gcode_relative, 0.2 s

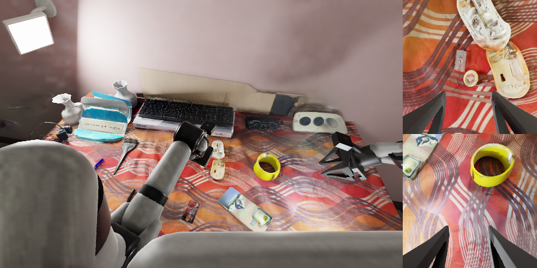R 418 -331 142, 17 63 -76, 96 -26 0, 41. L 513 55 79, 39 -20 -90, -51 -86 -3, 47. Base. Camera 66 58 667, 69 0 -72, 0 -100 0

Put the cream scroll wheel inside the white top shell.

T1 G91 G1 X0.0 Y0.0 Z0.0 A0.0 B0.0 C0.0 S40.0
T2 G91 G1 X1.1 Y-2.6 Z-21.1 A-1.5 B0.5 C2.5 S48.1
